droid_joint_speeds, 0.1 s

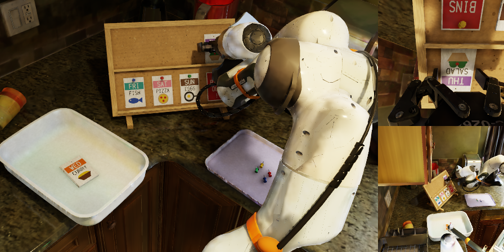R joints -23 31 18 -105 -48 191 29, 807 20 183, 80 15 -58, -19 98 -1, 70. Camera -255 192 837, 73 -8 -68, -4 -100 8

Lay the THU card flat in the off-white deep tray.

[0.08, 0.00, -0.10, -0.01, 0.02, 0.05, 0.02, 0.22]
